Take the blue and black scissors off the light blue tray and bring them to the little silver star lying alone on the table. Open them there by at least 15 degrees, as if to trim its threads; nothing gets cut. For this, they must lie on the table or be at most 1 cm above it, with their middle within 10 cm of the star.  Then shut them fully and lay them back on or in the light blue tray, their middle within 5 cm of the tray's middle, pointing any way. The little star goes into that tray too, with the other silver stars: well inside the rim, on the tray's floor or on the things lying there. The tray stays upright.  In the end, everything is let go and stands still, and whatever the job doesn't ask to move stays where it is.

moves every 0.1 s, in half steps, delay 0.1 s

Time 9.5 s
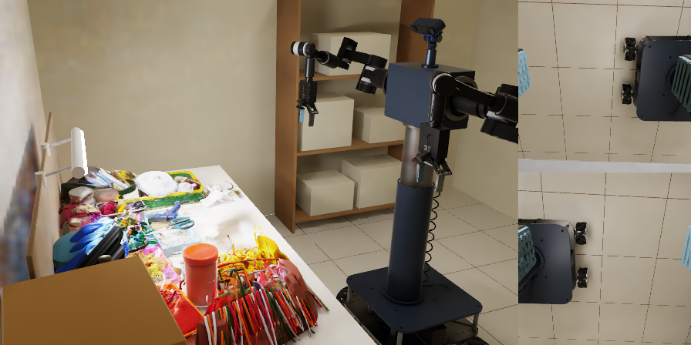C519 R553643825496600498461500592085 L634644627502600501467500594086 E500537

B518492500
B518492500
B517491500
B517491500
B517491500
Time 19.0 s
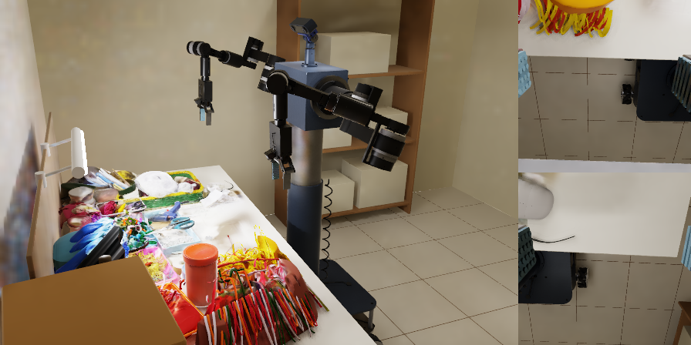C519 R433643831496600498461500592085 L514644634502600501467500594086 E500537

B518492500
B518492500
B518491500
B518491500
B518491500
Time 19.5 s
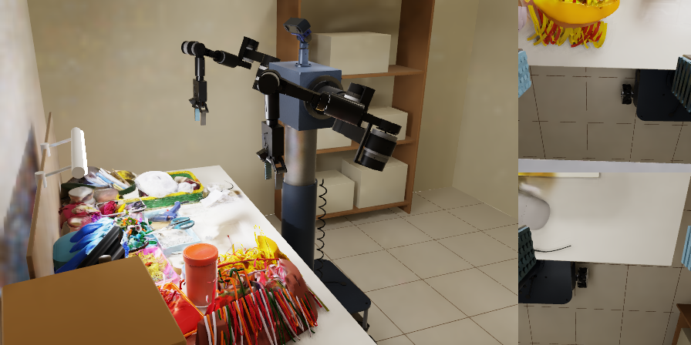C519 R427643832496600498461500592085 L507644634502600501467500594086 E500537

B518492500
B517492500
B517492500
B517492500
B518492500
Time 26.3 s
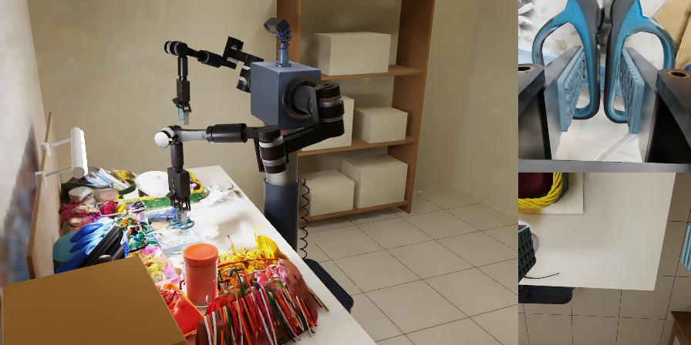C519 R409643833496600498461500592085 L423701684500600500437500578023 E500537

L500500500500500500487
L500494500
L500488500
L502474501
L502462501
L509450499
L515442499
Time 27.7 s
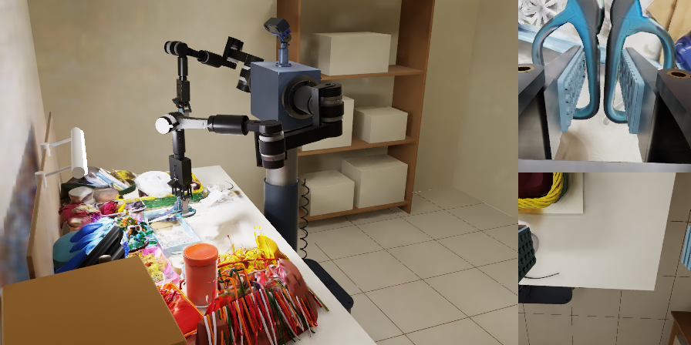C519 R409643833496600498461500592085 L425689685500600500437500578023 E500537

L531510497500508500490
L548514497500514500490
L563516498498518499490
L575516499498518499490
L584516500500520500490
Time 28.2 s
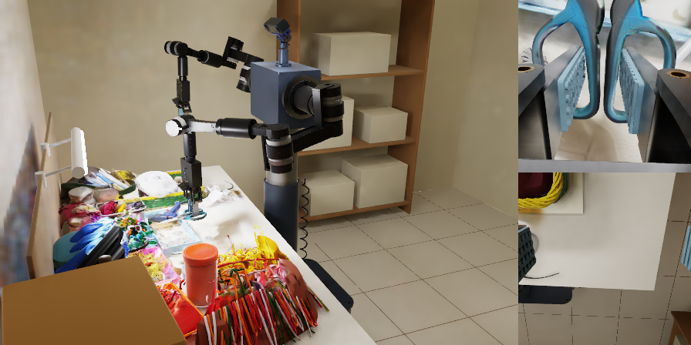C519 R409643833496600498461500592085 L439692685500600499448501586023 E500537

L591516503500522500490
L597512505500522500490
L598508507500520500490
L593506510500518500490
L584504511502516501490
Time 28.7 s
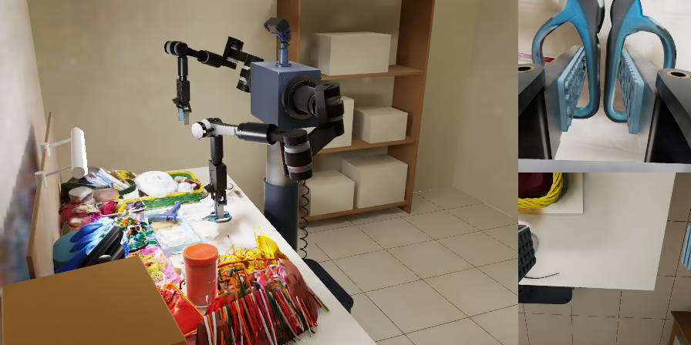C519 R409643833496600498461500592085 L464695687500600499466501594023 E500537

L571500510502514501490
L555500508500512500490
L532500506500506500490
L512500502
hold
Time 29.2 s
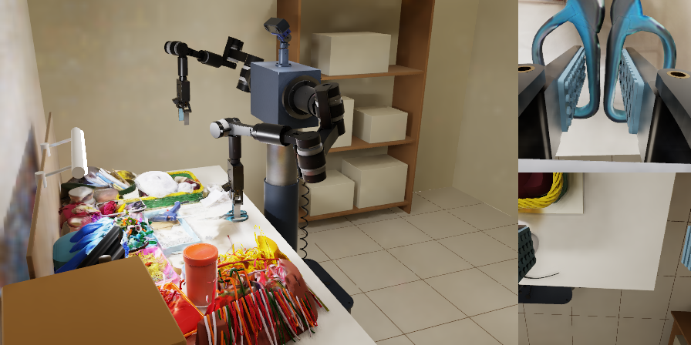C519 R409643833496600498461500592085 L475695689500600500474500596023 E500537

hold
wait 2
L500512500
L500522500
L500526500
L500526500
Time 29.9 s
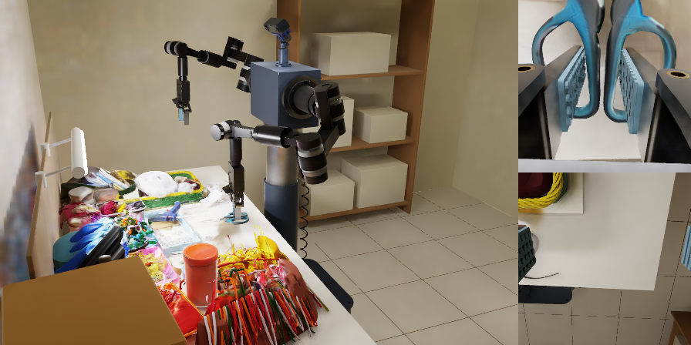C519 R409643833496600498461500592085 L476699689500600500473500596023 E500537

L500516500
L500516500
L500520500
L500516500
L500514500
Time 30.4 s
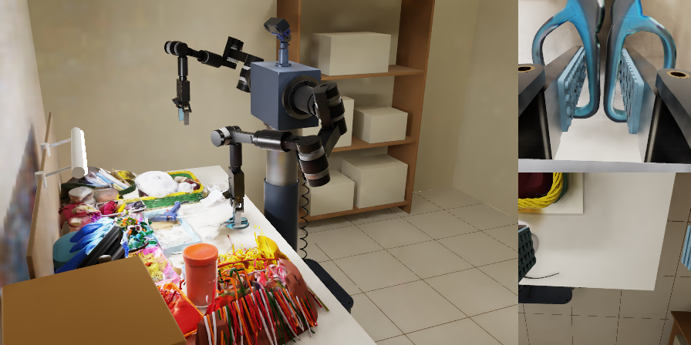C519 R409643833496600498461500592085 L476703689500600500473500596023 E500537

L500516500
L500514500
L499514502
L501514503
L502510501
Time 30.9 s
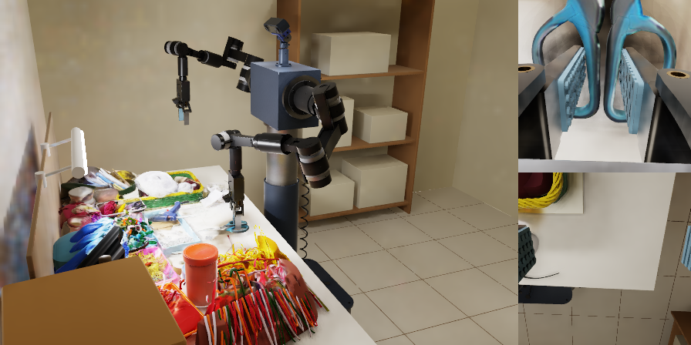C519 R409643833496600498461500592085 L476707689500600500473500596023 E500537

L500508500
L498508499
L500506500500502500514
L500502500500502500508
L498502499500500500522
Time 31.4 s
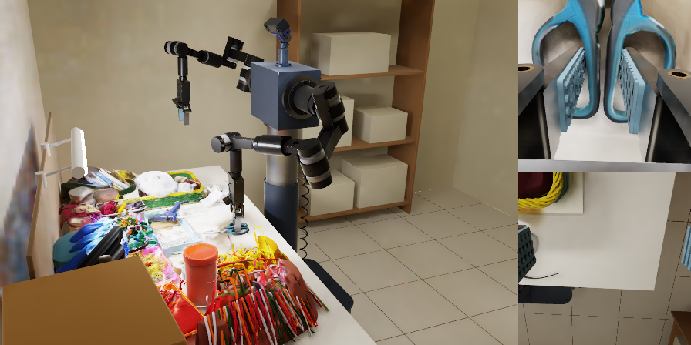C519 R409643833496600498461500592085 L476709689500600500474500597030 E500537

L494502500500500500516
L494502500500500500512
L494504500500500500518
L496504499500500500516
L496504499500500500512
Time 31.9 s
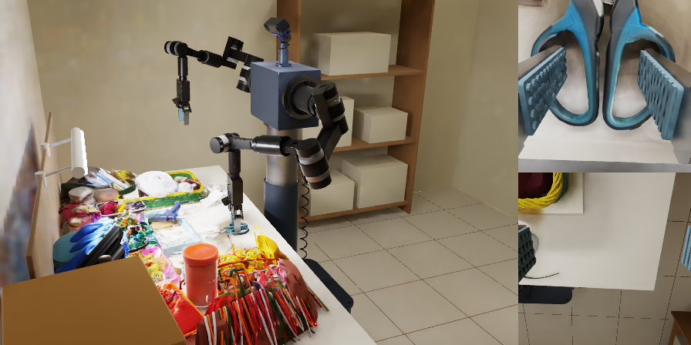C519 R409643833496600498461500592085 L474709688500600500474500596056 E500537

L498504499
L498504499500500500514
L500504500500500500514
L500504500500500500511
L499504502
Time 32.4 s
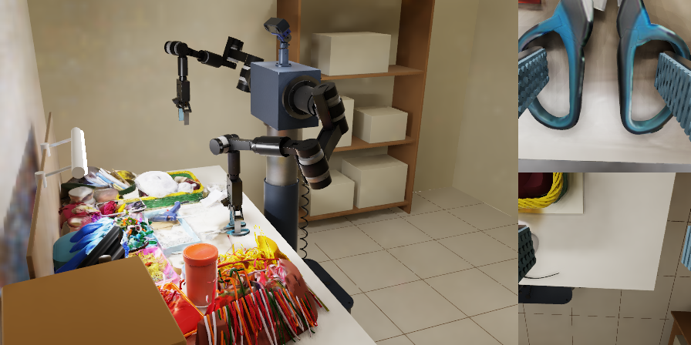C519 R409643833496600498461500592085 L474711688500600500473500596071 E500537

L499504502500500500514
L500504500500500500514
L500504500500500500511
L500506500
L500506500
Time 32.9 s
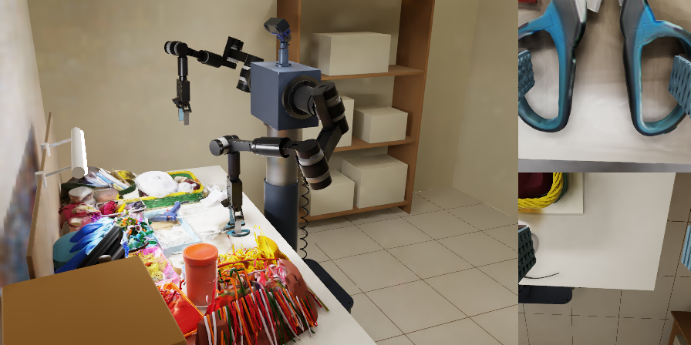C519 R409643833496600498461500592085 L474711688500600500473500596084 E500537

hold
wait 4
L500498500
hold
L502496501500502500488
L504496501500502500489
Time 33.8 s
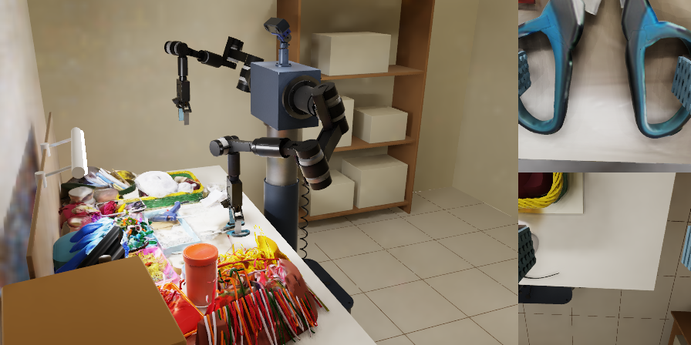C519 R409643833496600498461500592085 L474712688500600499474500597084 E500537

L506494502500500500477
L508490501500500500484
L510486495500500500475
L507486498500500500486
L502490501500500500476
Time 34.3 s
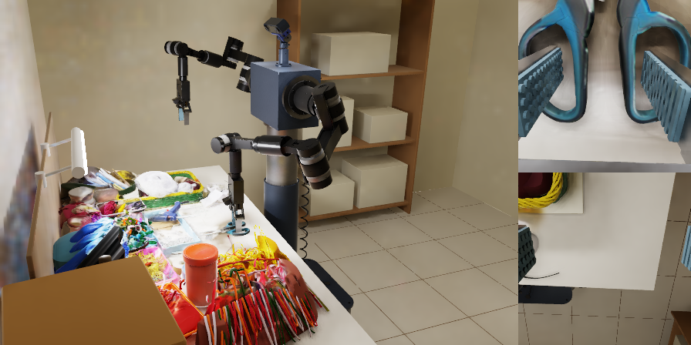C519 R409643833496600498461500592085 L475708689500600500474500597041 E500537

L500496500500500500487
L500498500500500500472
L500498500500500500484
L500494500500500500487
L500488500500500500487
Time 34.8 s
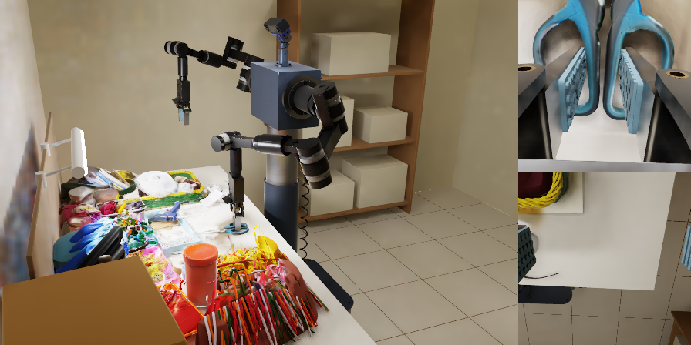C519 R409643833496600498461500592085 L476707689500600500474500597023 E500537

L498474499500500500487
L496460499
L492452499
L486448497
L484448496
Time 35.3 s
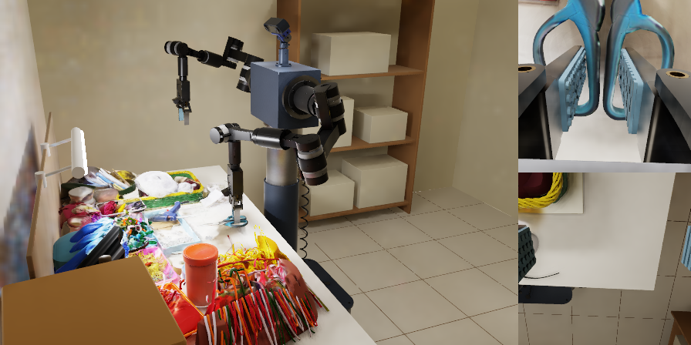C519 R409643833496600498461500592085 L474697688500600500474500596023 E500537

L484448498
L489470500
L496492500
hold
hold
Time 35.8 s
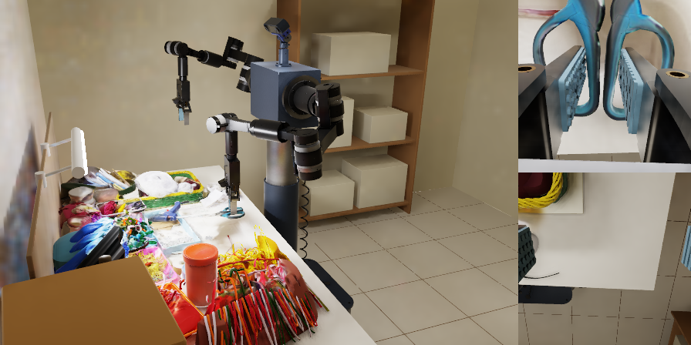C519 R409643833496600498461500592085 L472691688499600500474500596023 E500537

L494500498
L477502498500496500490
L455504494500490500490
L436506493500486500490
L421508493501482498490
L410508494501480498490
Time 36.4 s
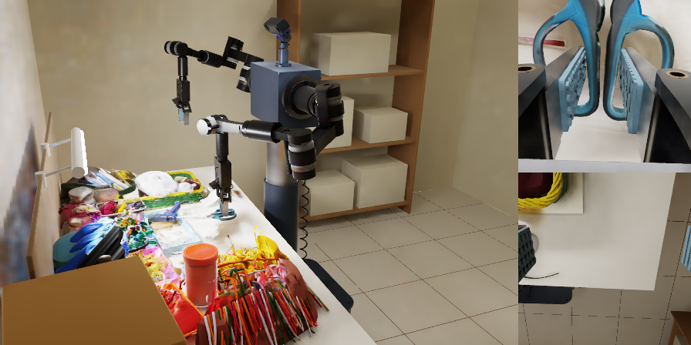C519 R409643833496600498461500592085 L459692686500600500464500593023 E500537

L406508494500480500490
L408508495500478500490
L411508498500478500490
L416506500500478500490
L425504501499480502490
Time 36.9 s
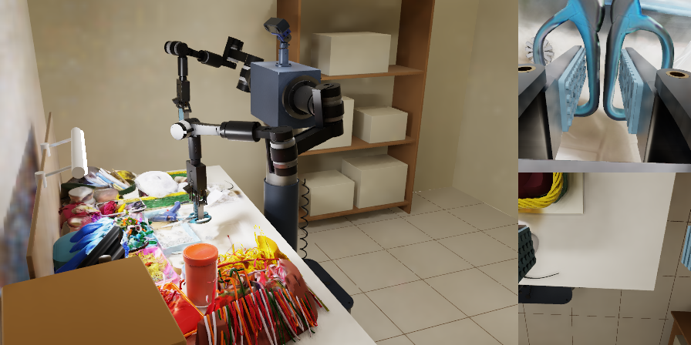C519 R409643833496600498461500592085 L435694684501600500446501584023 E500537

L437502502499482502490
L450502502500486500490
L463502501500490500490
L480500501500494500490
L493500502
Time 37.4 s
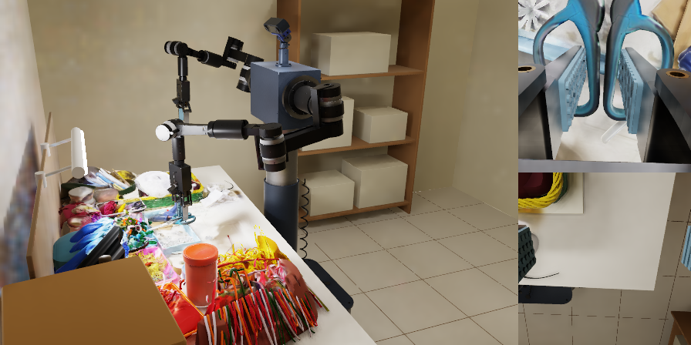C519 R409643833496600498461500592085 L423695684500600499436500577023 E500537

hold
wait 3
L500508500
L500518500
L500520500
L500518500
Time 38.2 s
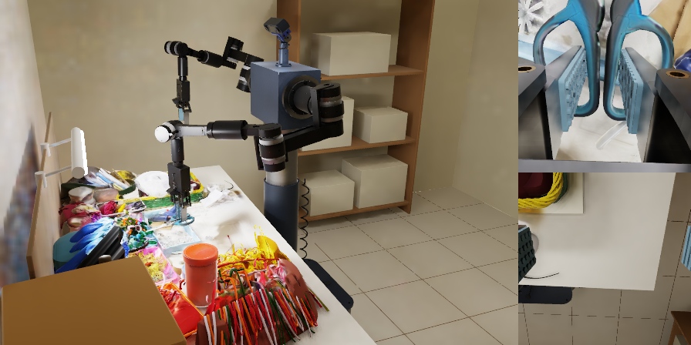C519 R409643833496600498461500592085 L423697684500600500436500577023 E500537

L500516500
L500514500
L500510500
L500506500
L500504500500500500518
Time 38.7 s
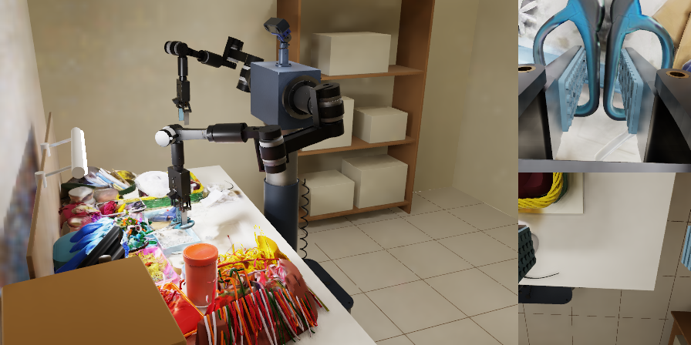C519 R409643833496600498461500592085 L423700684500600500436500577023 E500537

L500502500500500500518
L500500500500500500516
L500500500500500500505
hold
hold
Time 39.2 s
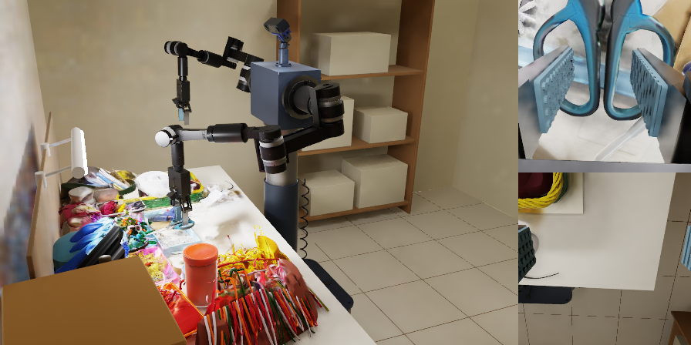C519 R409643833496600498461500592085 L423700684500600500436500577038 E500537

hold
L500494500
L500488500
L500474500
L503462499
L519440490500500500516
L535424481500500500516
L523454485500500500512
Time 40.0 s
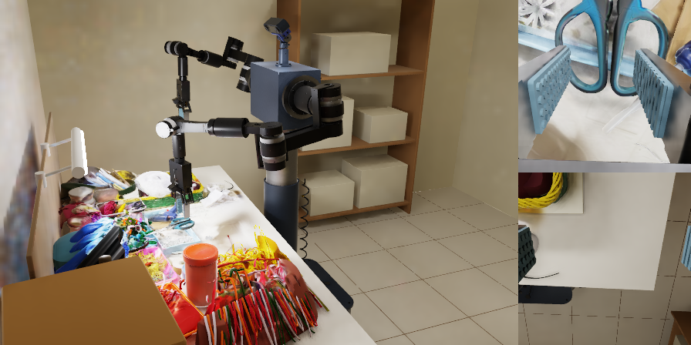C519 R409643833496600498461500592085 L427688683500600500436500577051 E500537

L505488493
hold
hold
L508508495
L530534477
L559560458
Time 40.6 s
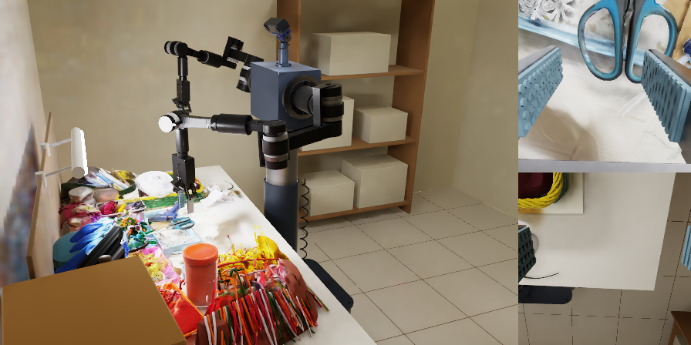C519 R409643833496600498461500592085 L430689680500600500437500577053 E500537

L581574450
L591572453
L584558465
L557534479
L524514492
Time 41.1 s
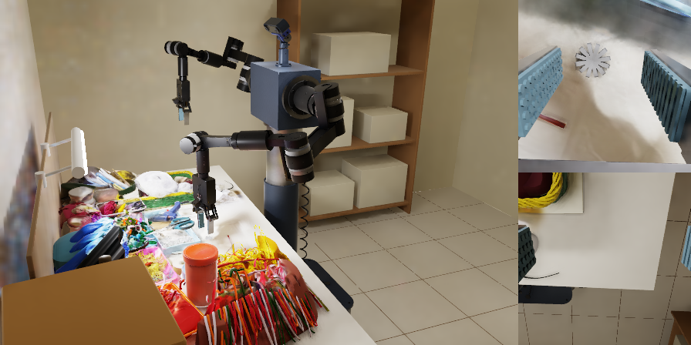C519 R409643833496600498461500592085 L450704671500600500436500577053 E500537

L505504498
hold
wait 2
L497508501
L496514500
L497516501
